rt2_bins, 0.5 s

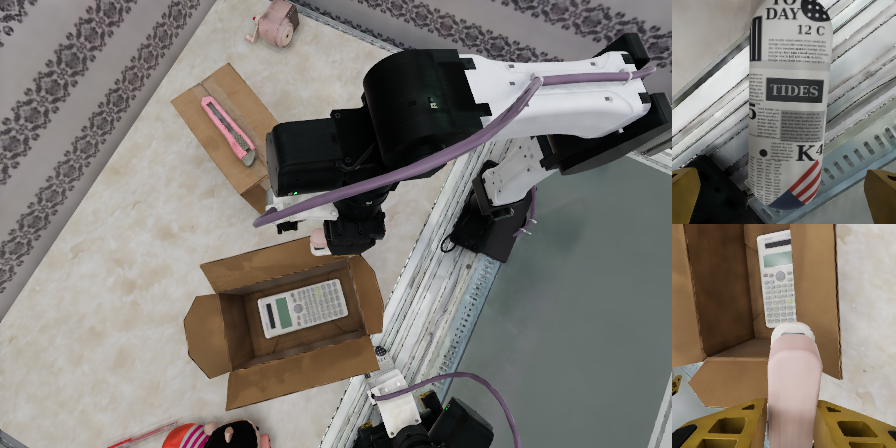R 216 -70 286, 6 35 -94, 57 -78 -25, 21. L 5 132 93, 16 -11 -98, -61 -79 -1, 81. Camera 171 6 767, 11 -17 -98, -89 -46 -2

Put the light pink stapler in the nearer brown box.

0 111 174 120 127 139 145 255 128 128 128 128 128 128 30
